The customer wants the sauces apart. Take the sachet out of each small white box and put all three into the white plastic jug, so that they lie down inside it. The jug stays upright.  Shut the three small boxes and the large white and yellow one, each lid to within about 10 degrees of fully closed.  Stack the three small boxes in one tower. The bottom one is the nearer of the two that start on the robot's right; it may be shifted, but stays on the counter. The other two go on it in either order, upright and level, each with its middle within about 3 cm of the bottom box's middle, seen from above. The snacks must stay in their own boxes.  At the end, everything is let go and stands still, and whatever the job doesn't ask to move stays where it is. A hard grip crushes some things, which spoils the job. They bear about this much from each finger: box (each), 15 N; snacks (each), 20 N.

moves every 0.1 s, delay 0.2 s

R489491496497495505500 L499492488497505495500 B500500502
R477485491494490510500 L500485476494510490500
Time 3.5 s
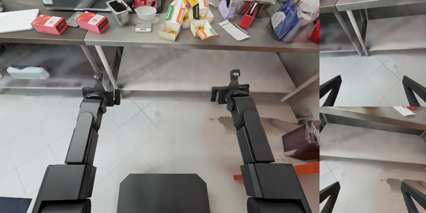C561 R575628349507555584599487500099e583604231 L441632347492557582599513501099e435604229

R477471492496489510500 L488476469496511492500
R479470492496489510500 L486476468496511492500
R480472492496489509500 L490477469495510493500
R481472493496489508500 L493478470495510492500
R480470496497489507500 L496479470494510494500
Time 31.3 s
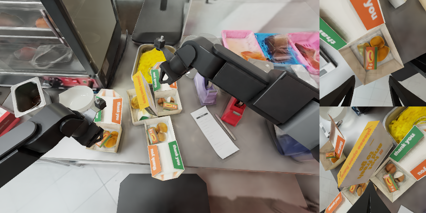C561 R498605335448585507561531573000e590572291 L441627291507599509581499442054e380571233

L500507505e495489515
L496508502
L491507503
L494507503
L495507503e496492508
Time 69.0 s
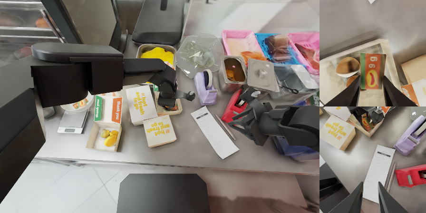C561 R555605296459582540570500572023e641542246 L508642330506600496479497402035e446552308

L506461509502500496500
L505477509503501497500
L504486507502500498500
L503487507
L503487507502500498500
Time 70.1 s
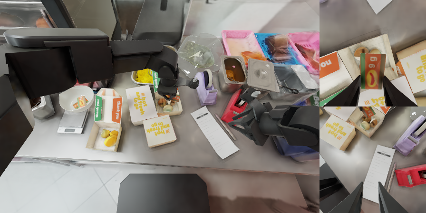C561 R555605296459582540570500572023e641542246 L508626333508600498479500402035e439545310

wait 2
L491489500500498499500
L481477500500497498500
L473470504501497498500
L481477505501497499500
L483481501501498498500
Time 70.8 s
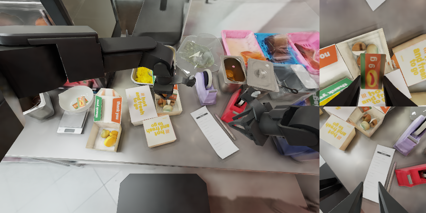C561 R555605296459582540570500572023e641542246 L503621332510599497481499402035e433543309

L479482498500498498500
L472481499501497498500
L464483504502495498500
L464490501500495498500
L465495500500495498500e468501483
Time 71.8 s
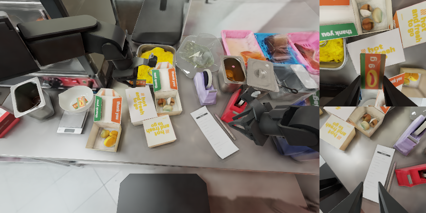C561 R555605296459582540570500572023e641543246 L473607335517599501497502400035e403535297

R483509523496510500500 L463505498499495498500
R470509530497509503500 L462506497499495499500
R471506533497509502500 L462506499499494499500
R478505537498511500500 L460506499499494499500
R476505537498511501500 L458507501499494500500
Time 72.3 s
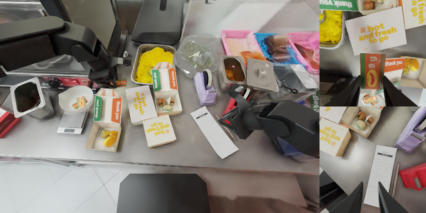C561 R549611301465586537579505562023e634554253 L456607334522598503504502400035e391533287

R475506535497510501500 L458508501499494500500
R477506537498510500500e467528526 L458509502499493499500e486505482
R478506537498510500500e465525526 L458511500499493499500e487507482
R477507536497511501500 L457513500499493500500
R478506536498511499500 L458516499498495500500
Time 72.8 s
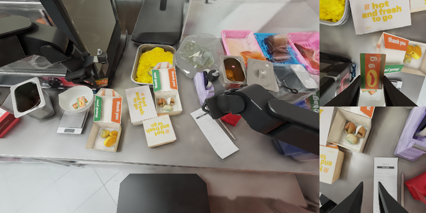C561 R539616316473590535589509544023e620568266 L438607335525597505511502401035e384531279

R478505538498511499500 L459518501499496500500
R476506535497510500500 L460523500498495501500
R478508534497510499500 L461525499498496501500
R480513530497509499500 L463527498498497501500
R481516527498508499500 L464528498498496501500
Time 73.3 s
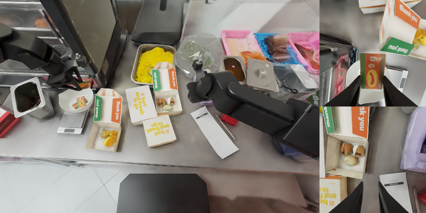C561 R529622331480592533596512524023e603576278 L420613335527596506515502401035e380533274

R488522516499505499500 L469532498498497502500
R493524509 L475533497498498501500
R498517502 L487524497
R498508499 L497524498
R495502498 L500526498
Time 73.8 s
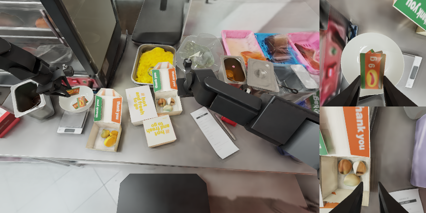C561 R523630340484593533598511516023e592580283 L404624335525596507517502402035e380536273

R494500499 L498529495497500501500
R494500499 L498521493497499502500
R496500499 L498518494498499502500e504512501
L500518494
L500519496
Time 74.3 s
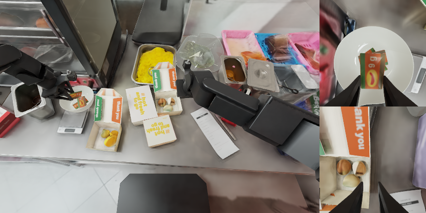C561 R523631340484593533598511515023e591580283 L404631336526596507517502402035e383539275

L502516498
L502514497
L500516495
L499517495
L500517495
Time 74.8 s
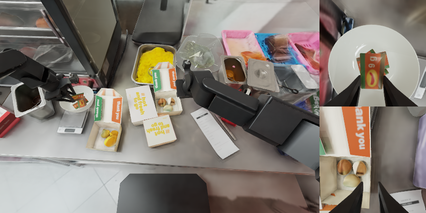C561 R522631340484593533598511515023e591580283 L404634336526596507518502402035e384542276

L500514494497500501500
L499512493497500501500
L499510494498500502514
L499510494498501502511
L501510493498501500507
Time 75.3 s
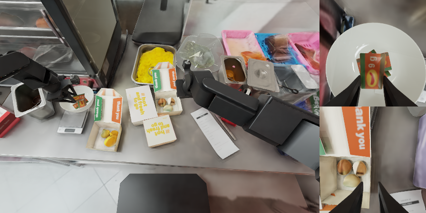C561 R522631340484593533598511515023e591580283 L404636336526596507519502402037e385543277

L500510493
L501508495
L501504498
hold
hold
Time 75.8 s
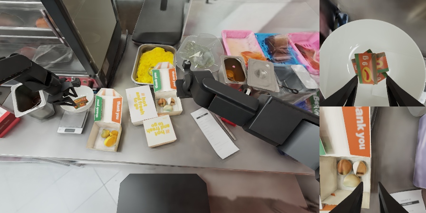C561 R522631340484593533598511515023e591581282 L404639335526596505518501402045e385544277

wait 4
R499507498 L500486499
R499514497500502500500 L500471498
R499520494499503500500 L504458502502501497500
R500515496499503500500 L499462508504500498500
R501512500 L504465501505499493460
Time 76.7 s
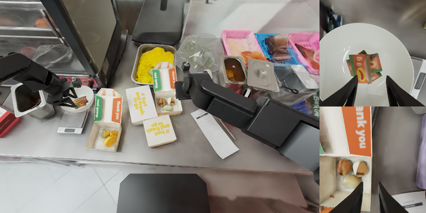C561 R521634339484593533598512515023e590582282 L405635332525597502518497402045e384542275

R501511504 L512467487505500488460
R502511502 L506471485504501491470
R502513500 L506478477503500489490
R501512501 L514480474504500485500
R501508501 L516479468504501484500
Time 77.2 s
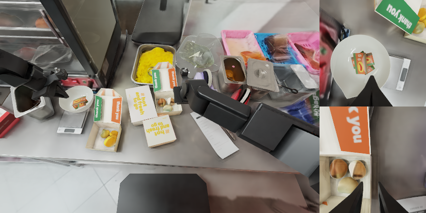C561 R521640338484593533598512513023e588585280 L406621328537593507519500402000e376535265

R502503501 L512477469504499485500
R502500502 L512476470504500485500
R502500502 L514476469504501484500
R502500502500500500482 L512480473504500487500
R502500502500500500482 L510483474503500489500
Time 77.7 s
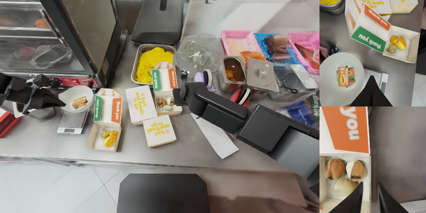C561 R521643338485593533598512513023e587586279 L414612313562577513521500402000e369531251

R503490502500501499494 L509484480502501491500
R504481502 L507486484502501493500
R503473504 L504489493503500496500
R501469506504498500500 L501494496
R504467511505498500500 L501495500
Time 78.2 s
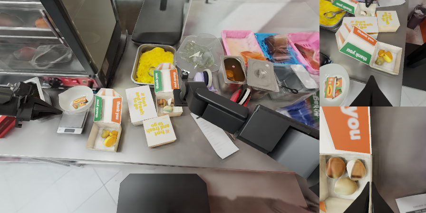C561 R521642335485595528599512510003e587585279 L418607303575564516521499402000e366526243

R504472510505498499500 L501495501
R505482508504499499500 L501495500
R504485506503498499500 L500496500
R505484506503499498500 L499498500
R505482508504499498500e505494503
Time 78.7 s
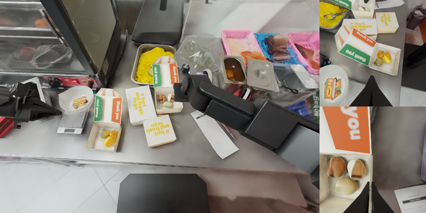C561 R520633336484594529598514511003e589583281 L418605303575564516521500402000e366526242

R504481508504498499500e505495503
R503484506503499500500
R504483507504500500500
R505484509504500499500
R506485510504500499500
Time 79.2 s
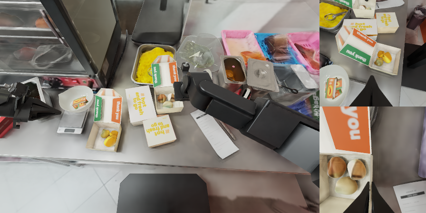C561 R520630335484595529598513512003e589582282 L418605303575564516521500402000e366525241

R506487510504500499500
R506489508504499499500
R506490508504499499500
R507490508503500499500
R506491508503500499500
R504492507503500499500
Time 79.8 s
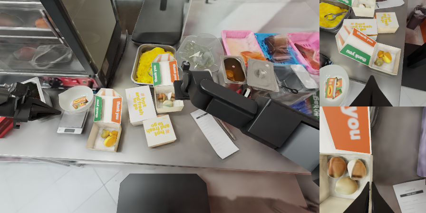C561 R520629335484594529598513512003e590582282 L418605303575564516521500402000e366525241

R502496503
hold
hold
hold
hold
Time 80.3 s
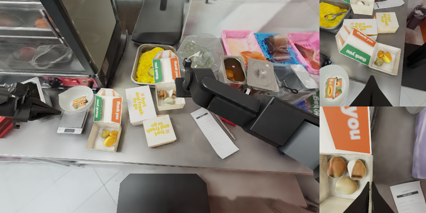C561 R522627337485594531599512512003e591580283 L418605303575564516521500402000e366525241

hold
R496496497500491500500 L513502493500498499500
R492492494500483500500 L526504487500496497500
R492491492500481500500 L537504476499497495500
R490493490499481500500 L539506474499497495500
R488497487499481500500 L538505473498498495500
R488499488499480501500 L537505474498497495500
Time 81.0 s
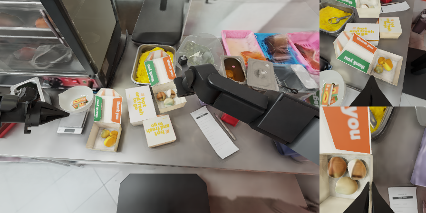C561 R519623336478593529593511534003e594577284 L427606300575561525529503404000e366525239

R488501487498480500500 L535505476499497495500
R490501490499482499500 L533505475498498495500
R488503489499482500500 L529505479498498496500
R488505489499482500500 L528504482498498496500
R491507489498482499500 L519503487498499497500
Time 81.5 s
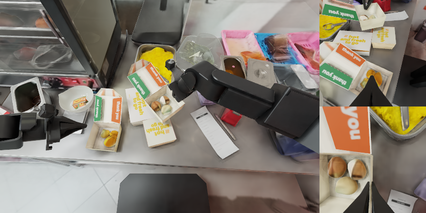C561 R511620329468593518571511570003e596572287 L442608291576556532537503407000e366526239

R491507491498482499500 L512502491498501497500
R490506492498483499500 L506502497
R488506491498483499500 L504503497
R486506490498482499500 L504504497
R482505489498481500500 L504504497
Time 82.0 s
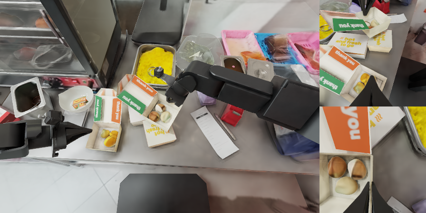C561 R507621324465593507545511589003e595568291 L446608289577555533538502408000e366527239

R478504488499481501500 L503503498
R480504488498481500500 L501502500
R481504488498481500500
R480504490499482500500
R481505490499481500500
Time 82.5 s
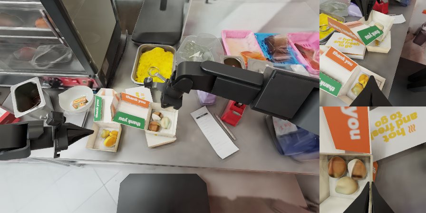C561 R501623318466594494510511599003e590564296 L447608288577555532538501407000e366528239

R480506489498481500500
R483510492499486499500
R487513495499490499500
R490513495499492499500
R493509499499497499500
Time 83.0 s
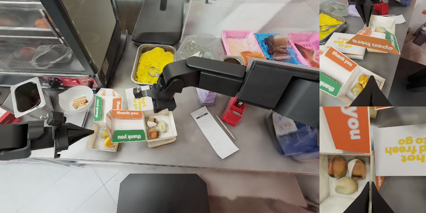C561 R494624313469593482479511597003e581561302 L447608288577555532538501407000e366528239

R494507500
R494508499
R495510498
R494511496
R494512494
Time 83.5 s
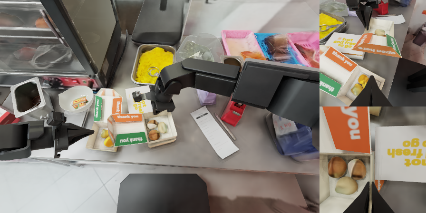C561 R494628314470594481475511596003e578561302 L447608288577555532538501407000e366528239

R493511493
R493508493
R494506494
R494506494499499500521e495509497
R494506493499499500521e495509497
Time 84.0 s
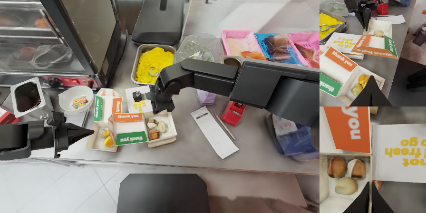C561 R494629315470594482475510596003e577561302 L447608288577555532538501407000e366528239

R494505493498500501512
R497503496
R499502499
hold
hold
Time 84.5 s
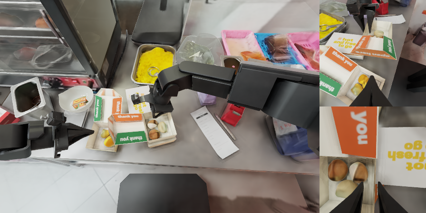C561 R492630313471594481474511596022e576562302 L447608288577555532538501407000e366528239

hold
hold
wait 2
R505486503
R509472506
R510466509
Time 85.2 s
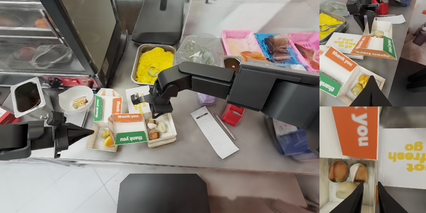C561 R492630313471594481474512596022e577562302 L447608288577555532538501407000e366528239

R519465516
R524464520
R522470517
R524473517 L507513503500501498500
R527474516 L513526506501502496500
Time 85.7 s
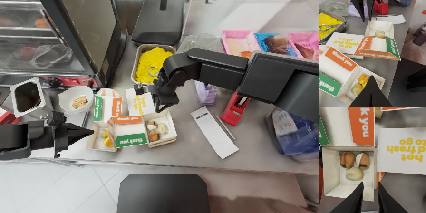C561 R497618315471593479474514596023e582557303 L447608288577555532538501407000e366529240

R533472521 L518535507502502496500
R534471523 L516537505500502496500
R534472520502502501500 L519531505
R534473517502503503500 L522526508500500500500
R537476513502504506500 L525504503
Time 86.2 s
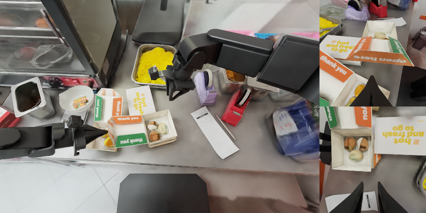C561 R509608321470593478473514595023e592548303 L455620292582548531535500406000e370541246

R539478508502505509500 L521489501
R540482502502506512477 L516473500
R541487497502507515477 L515463501502501498500
R540496489501508516491 L515459508503501499500
R540503484500508516500 L517460509503501501500
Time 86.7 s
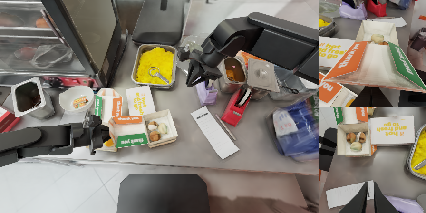C561 R524597326453587483478507597005e608544294 L465621292582549529535497406000e373549250

R537501483500507516500 L523463509502501503500
R536498486501508517500 L527465507501501504500e503505506
R533498487501507514500 L531469508501502505500e508512511
R531499487500507512500 L538473507500502505500
R523498491501505510500 L540479506500503506500
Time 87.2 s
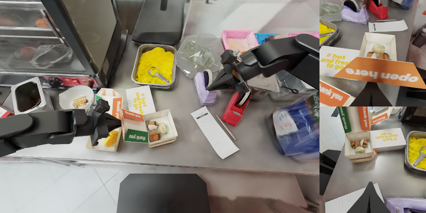C561 R540597319426566491489502599000e625551274 L472609296576558529536499407000e373547252

R520499492501504507500 L540483507500503505500
R513499496501502503500 L538492507499502505500
R509499498 L537498506498502507500
R506499500 L534506504498502508500
R506499500 L532510506498502507500
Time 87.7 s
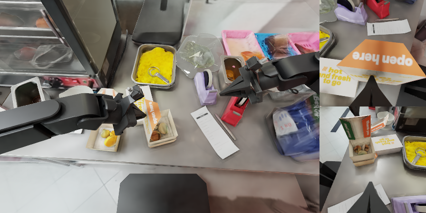C561 R547597316416554496495501600000e631554262 L488605300566571525536500407000e384558265

R506499500 L524520507498500509500
R506499500 L520524510498499510500e531519518
R505499500 L515527507497500510500
R503499500 L512528507497500510500
L504526504498500509500
